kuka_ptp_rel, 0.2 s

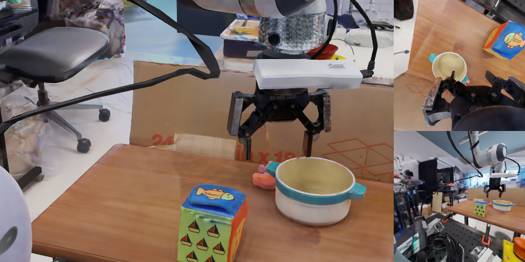R joints -8 24 -3 -116 1 137 -39, 588 -107 99, -3 -1 -100, -46 89 1, 89. Camera -117 -242 467, 85 32 -42, 35 -94 0

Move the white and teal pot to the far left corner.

PTP_REL {A1 -0.46, A2 0.61, A3 0.24, A4 0.02, A5 0.14, A6 1.38, A7 -1.68}
